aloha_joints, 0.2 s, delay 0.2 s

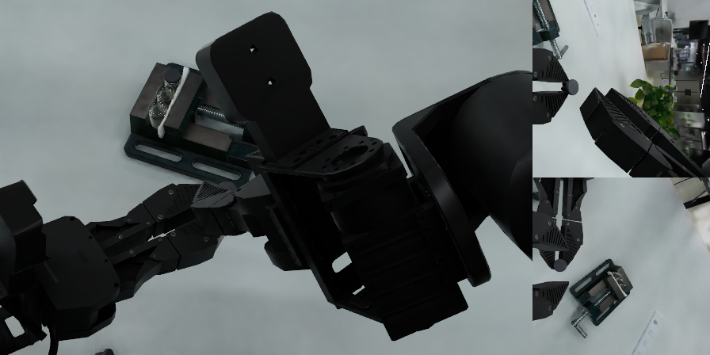R joints -65 -35 55 -115 -124 61 -64, 455 17 218, 46 41 -78, 67 -74 0, 38. L joints -9 53 -31 -126 45 19 -2, 460 37 157, 64 -72 -28, -75 -67 -1, 11. Camera 165 -36 772, 47 5 -88, 10 -99 0
[-0.152, 0.928, -0.540, -2.195, 0.785, 0.337, -0.041, 0.10, -1.128, -0.615, 0.956, -2.001, -2.169, 1.063, -1.114, 0.36]

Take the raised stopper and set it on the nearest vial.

[-0.151, 0.927, -0.536, -2.196, 0.783, 0.339, -0.044, 0.00, -1.130, -0.580, 0.975, -1.968, -2.125, 1.066, -1.106, 0.25]
